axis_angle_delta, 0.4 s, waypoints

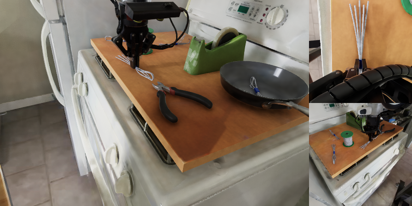R 512 110 83, 0 -1 -100, 99 -12 0, 9. Camera 175 -368 336, 55 62 -56, 77 -64 5

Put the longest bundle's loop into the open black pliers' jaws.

position: -0.2 -1.1 0.1; rotation: 0.66 0.29 -0.69 0.1; gripper: 0.0
